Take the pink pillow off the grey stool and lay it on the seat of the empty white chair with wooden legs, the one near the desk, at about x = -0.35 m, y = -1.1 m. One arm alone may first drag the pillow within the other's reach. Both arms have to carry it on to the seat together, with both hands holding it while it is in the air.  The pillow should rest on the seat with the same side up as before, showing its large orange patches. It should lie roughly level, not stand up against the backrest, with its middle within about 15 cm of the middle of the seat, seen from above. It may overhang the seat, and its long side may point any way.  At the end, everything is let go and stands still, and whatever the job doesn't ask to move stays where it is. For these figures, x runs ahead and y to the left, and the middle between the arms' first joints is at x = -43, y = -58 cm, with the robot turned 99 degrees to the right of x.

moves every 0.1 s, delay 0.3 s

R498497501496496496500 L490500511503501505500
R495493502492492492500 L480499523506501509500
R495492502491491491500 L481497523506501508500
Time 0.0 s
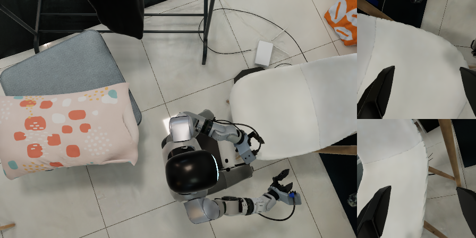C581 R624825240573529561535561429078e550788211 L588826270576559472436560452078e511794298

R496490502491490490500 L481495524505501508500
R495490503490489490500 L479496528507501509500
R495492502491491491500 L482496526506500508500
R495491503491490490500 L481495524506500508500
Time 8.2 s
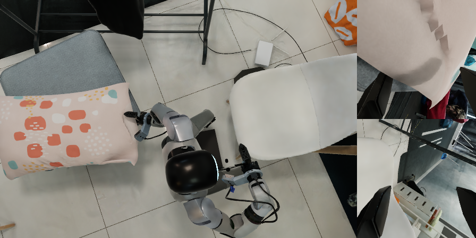C581 R562775266482555582465419547078e557775196 L440852309410540518463409518078e485789302

L493502504
L495501503500501500460
L497500502500501501460
L499500502500501501460
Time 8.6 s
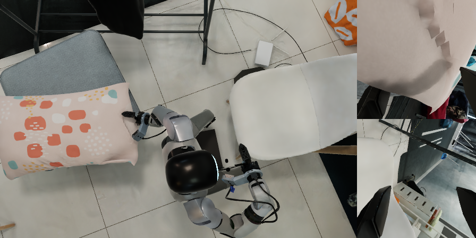C581 R562775266482555582465419547078e557775196 L437853310410540518463409518078e486790300

L501504498498500498460
L501504497498500498460
L501504497498500497460
L501504497498500498460
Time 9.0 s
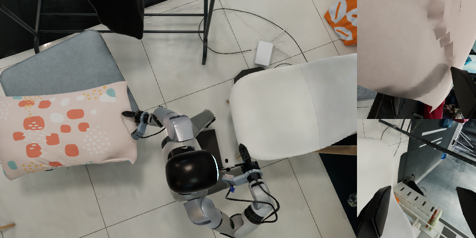C581 R562775266482555582465419547078e557775196 L436852311409537519466407517054e486790299

L501504497498500498460
L501503498
L502503499
L502502499
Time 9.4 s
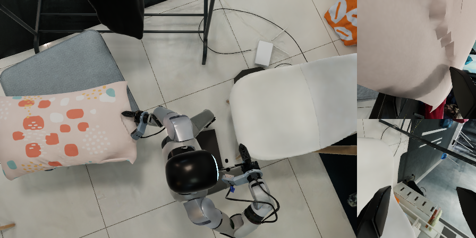C581 R562775266482555582465419547078e557775196 L436852311409537519466408518053e486790299

L502502499
L502502500
L502501500
L501501499
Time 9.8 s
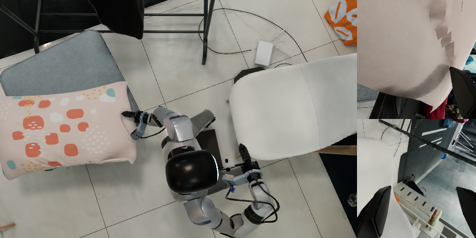C581 R562775266482555582465419547078e557775196 L436852311409538519465408519053e486790299

L502501500
L502501500
hold
hold
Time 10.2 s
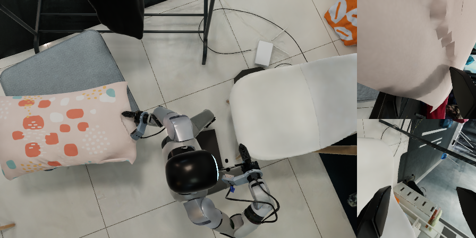C581 R562775266482555582465419547078e557775196 L436852311410538519465408519053e485788301

L502487504499498495490
L504473508498495491490
L508464508496494488490
L512466500494493488490
L515469503493493487490
L516471506493493487490
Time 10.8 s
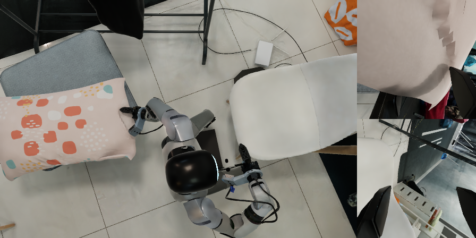C581 R562775266482555582465419547078e557775196 L435844315412545516458411518052e480778310

L520473510494494488490
L524475513494495489490
L527478516495496491490
L527479518495496492460
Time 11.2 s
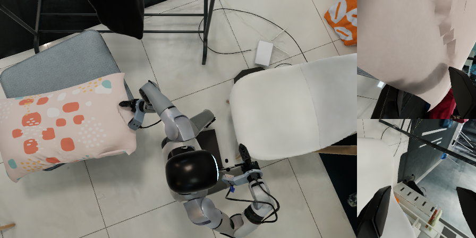C581 R562775266482555582465419547078e557775196 L438833319417555509448417521050e477763319

L527480519496495493460
L526479520497495494460
L522485515499496496460
L516489511500497498460
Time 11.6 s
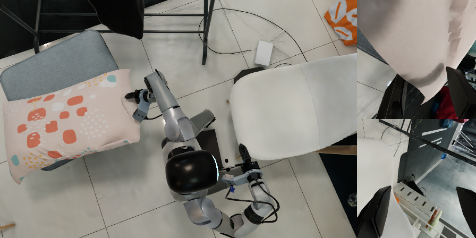C581 R562775266482555582465419547078e557775196 L447824327424565502437425523042e484750324

L510493507500498499460
L508493508501499500461
L507493508501500500462
L507493509502500501463
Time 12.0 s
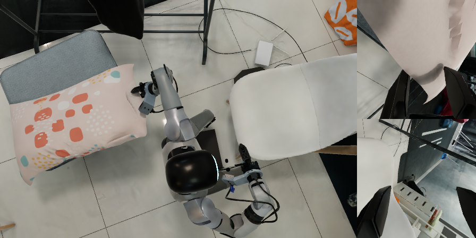C581 R562775266482555582465419547078e557775196 L453820330427568498433429522038e489744326

L507493510502500501465
L505493509502500501466
L500492508502500503471
L498493507502501503474
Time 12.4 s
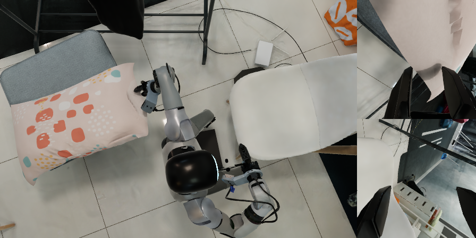C581 R562775266482555582465419547078e557775196 L457819331429571497430431522030e491743326

L495493506501501504480
L491491507502501506500
L491491507502501506500
L500500500500500500500
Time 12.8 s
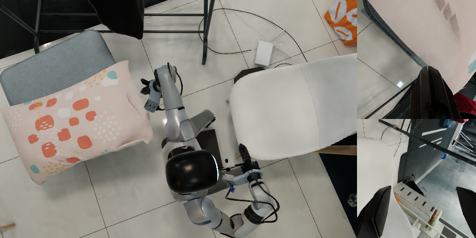C581 R562775266482555582465419547078e557775196 L460820331432574496427435522000e492742326

L500500500500500500500
hold
hold
L499498501
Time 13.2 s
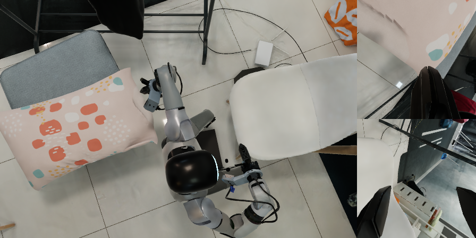C581 R562775266482555582465419547078e557775196 L459820331432573496428434521000e492742326

L499498501
L499499501
hold
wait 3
L507504496501498503519
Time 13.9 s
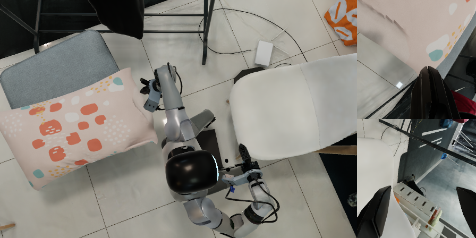C581 R562775266482555582465419547078e557775196 L459819331432573496428434521000e491743326

L514509493503496505519
L520512491504494507533
L520511491504493508521
L519511491504493508531
L518511492505493508521
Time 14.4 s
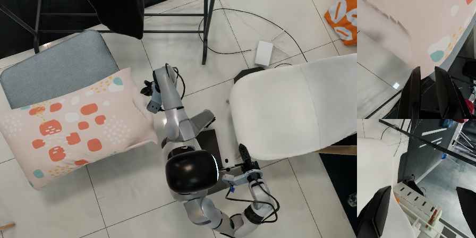C581 R562775266482555582465419547078e557775196 L463822329428570495431430518026e490747326

L515512492505494509531
L512512492505494510521
L506519489505495513513
L502524488505496514500
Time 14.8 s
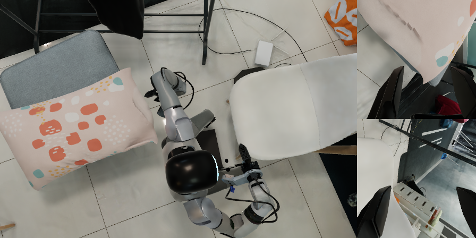C581 R562775266482555582465419547078e557775196 L470827325424564492436424510065e489757325

L500525489504496514500
L495519494504498513500e519529491
L494515496504498511500e519522493
L493512496503498509500
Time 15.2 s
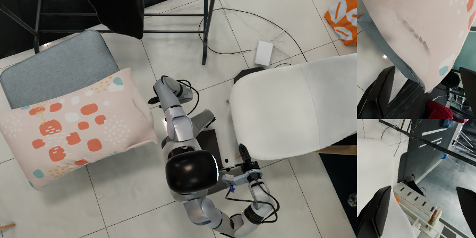C581 R562775266482555582465419547078e557775196 L473836319416552488447415505077e491770322

L493511494502498506500
L496509497501499504500
L499507498501499503500
L500508498501500503500
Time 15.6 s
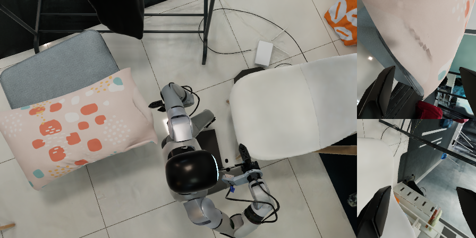C581 R562775266482555582465419547078e557775196 L471841316411543488456410501077e496778319

L500507499501500503500e513509494
L500507499501500503500e514509494
L499505499
L498503498
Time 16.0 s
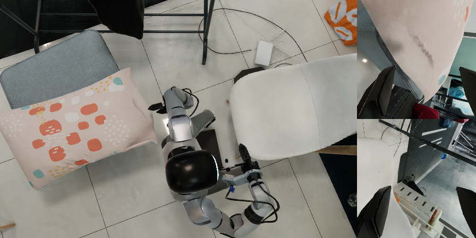C581 R562775266482555582465419547078e557775196 L471844315409540488460408501077e498782316

hold
L502501501
L502501501
L503501501
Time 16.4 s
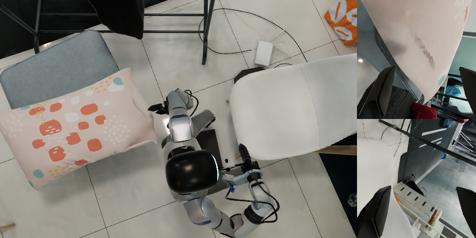C581 R562775266482555582465419547078e557775196 L470845315408537487462407500077e501784315

L502501501
hold
hold
hold
hold
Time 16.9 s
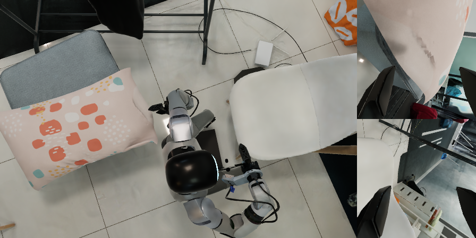C581 R562775266482555582465419547078e557775196 L470845315408538487462408500077e501784315

L493512497501502498500
L487521494501503497500
L484523495502504497500
L484516497501503497500
L483509499
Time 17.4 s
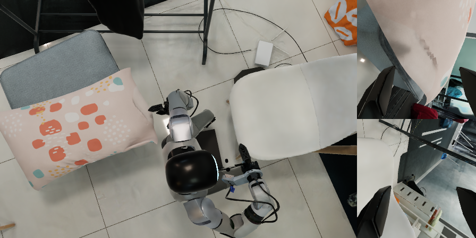C581 R562775266482555582465419547078e557775196 L469849314409540488460408500077e501786313

L483505500
L483502500
L486501501
L490500501
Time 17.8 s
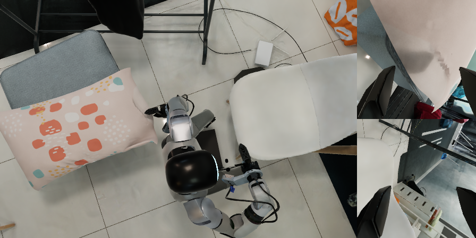C581 R562775266482555582465419547078e557775196 L465853312411544490456410500077e501789308

L490500500
L489500501
L488500500
L487499501
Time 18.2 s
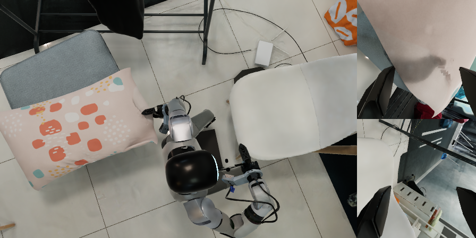C581 R562775266482555582465419547078e557775196 L462854312411544490456410499077e500790306

L490499502
L492499501
L495498501
L497498502
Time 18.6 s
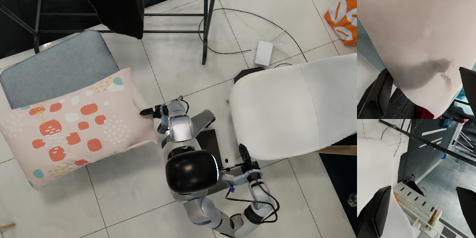C581 R562775266482555582465419547078e557775196 L459855312411544490456410499077e500791305

L497498502
L497498502
L497498501
L498498501
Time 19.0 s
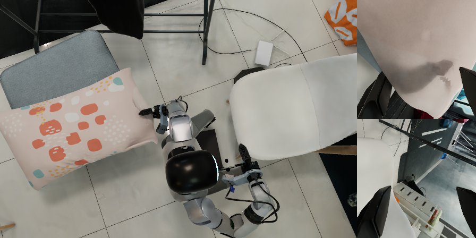C581 R562775266482555582465419547078e557775196 L458855312411544490456410499077e500792304

L498499500
L498499500
L498499500
hold
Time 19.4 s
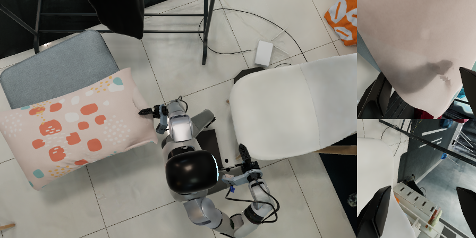C581 R562775266482555582465419547078e557775196 L458855312410544491456410500077e500792304

hold
hold
L496500499
L493501499499499500500
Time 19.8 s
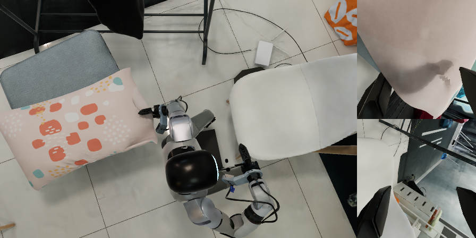C581 R562775266482555582465419547078e557775196 L458855312410543491457410500077e500792303

L491501499499498500500
L494500499500499500500
L497499500
hold
hold
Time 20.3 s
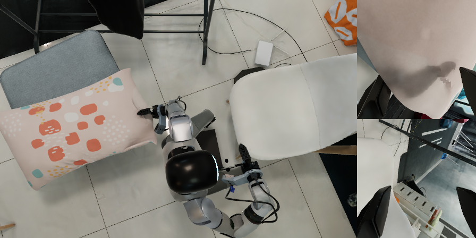C581 R562775266482555582465419547078e557775196 L456855312411544490456410500077e500792303

hold
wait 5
L500500500500500500460
L500500500500500500460
L501503500500499498460
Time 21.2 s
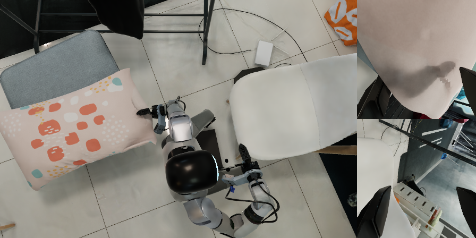C581 R562775266482555582465419547078e557775196 L456855312410543490456410499077e500793302

L504505499500499496460
L504504499500499497460
L503502499500499498460
L502501499500499499460
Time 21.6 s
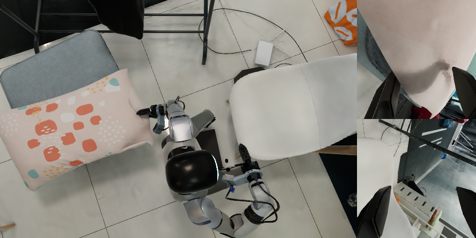C581 R562775266482555582465419547078e557775196 L455854312410542491458409500056e500793302

L501501500500500499460
L501500500499500500460
L500500500500500500460
L500499500500500500460
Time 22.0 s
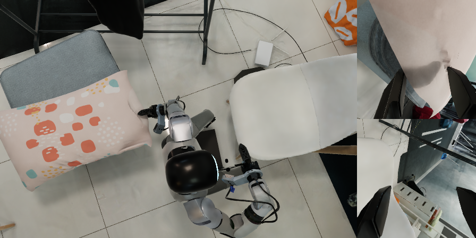C581 R562775266482555582465419547078e557775196 L455854312410543490457410499044e500792302

L500500500500500500461
L500500499500500500464
L499500500500500500466
L499499500500500501468
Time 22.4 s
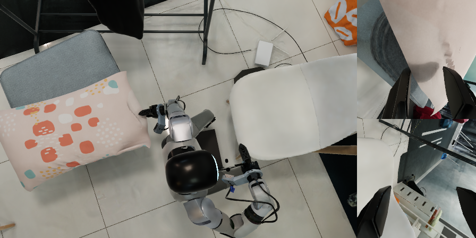C581 R562775266482555582465419547078e557775196 L456854312411544490456410500034e500792303

L499499500500500501470
L499499500500500501473
L499499500500500501476
L499499500500500501479
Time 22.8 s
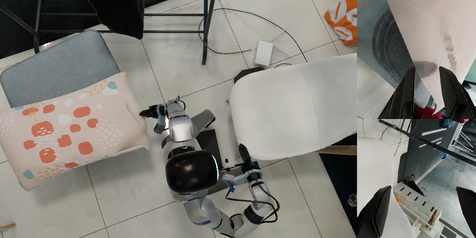C581 R562775266482555582465419547078e557775196 L456855312411544490456410500024e500792303

L498498500500500501491
L499499501
hold
L500500500
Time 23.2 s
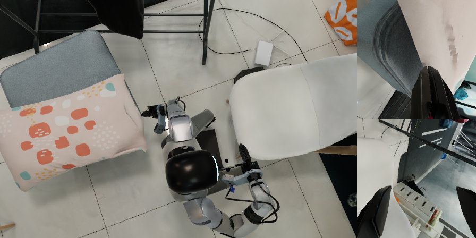C581 R562775266482555582465419547078e557775196 L456855312411544490456410500000e500792303

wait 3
L505497508502503500516
L510494516503505499516
L515491522504508498528
L518492520504508497518
L517496512503508497526
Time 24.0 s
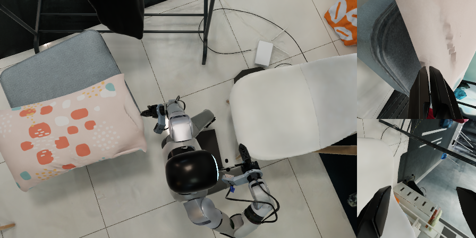C581 R562775266482555582465419547078e557775196 L456853314410543492457410499014e499791305

L513493520506508498518
L510493525509507498525
L507494524510506498517
L504495523510505498509
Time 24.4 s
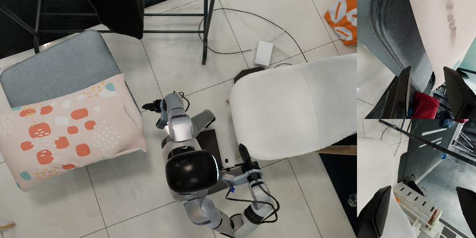C581 R562775266482555582465419547078e557775196 L461850322411545503454411496047e497785313

L503496515507504498500
L502497512506503498515
L501498512506503498515
L501498512506503499509
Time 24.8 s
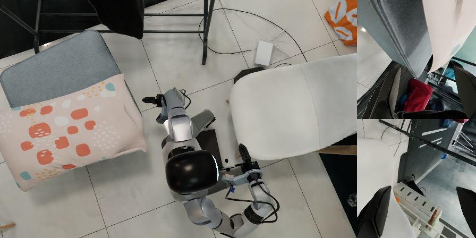C581 R562775266482555582465419547078e557775196 L462848329412546513453413489063e497783315

L501498511505502499500
L501497511505502499500
L501498511505502498500
L501498511505503498500
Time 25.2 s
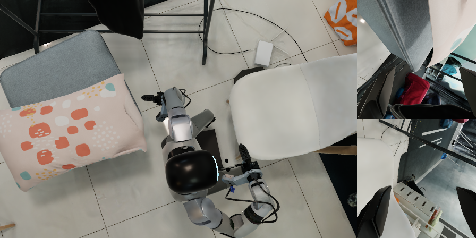C581 R562775266482555582465419547078e557775196 L462847332413546517452414484077e497782316

L501498508503502499500
L501499505522491495500
L501500503541480490500
L501500501556471486500
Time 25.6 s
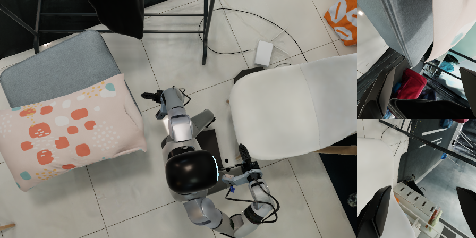C581 R562775266482555582465419547078e557775196 L462847335414546521450415480077e496782316

L503500501559469484500
L502498503561468484500
L500495505562468485500
L498495504562467486500
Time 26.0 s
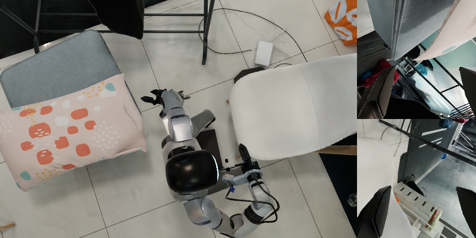C581 R562775266482555582465419547078e557775196 L463848335414546522453446430077e496785312

L498494503561466487500
L495493501560465487500
L491493497559464487500
L493497494558464486500
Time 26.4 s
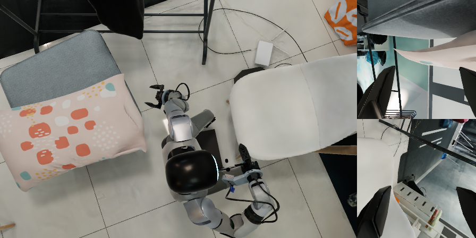C581 R562775266482555582465419547078e557775196 L464848337416548524482517403077e499790307

L500500495558465484500
L505499501560467483500
L504496507563467483500
L502493511544478490500
